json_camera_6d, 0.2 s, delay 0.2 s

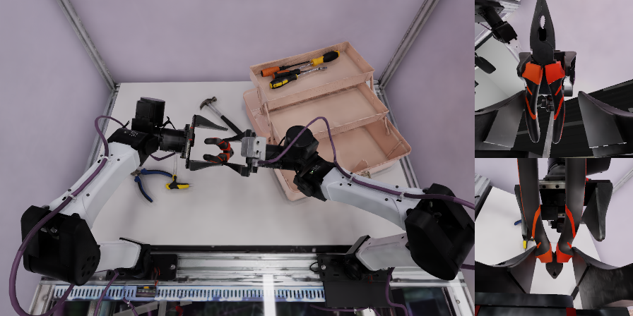R -31 -16 701, -99 -11 11, 11 -99 1, 55. L -44 -28 673, 96 12 25, 13 -99 -1, 82. Camera 858, -2 -51 -86
{"right": {"position": [-0.031, -0.016, 0.701], "rotation": [-0.107, -0.018, -0.994, 0.114, -0.993, 0.005], "gripper": 0.055}, "left": {"position": [-0.044, -0.028, 0.673], "rotation": [-0.245, -0.045, 0.969, 0.130, -0.991, -0.014], "gripper": 0.082}}

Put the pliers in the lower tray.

{"right": {"position": [0.003, -0.019, 0.707], "rotation": [-0.143, -0.125, -0.982, 0.163, -0.981, 0.101], "gripper": 0.015}, "left": {"position": [-0.081, -0.029, 0.671], "rotation": [-0.280, -0.037, 0.959, 0.136, -0.991, 0.002], "gripper": 0.081}}
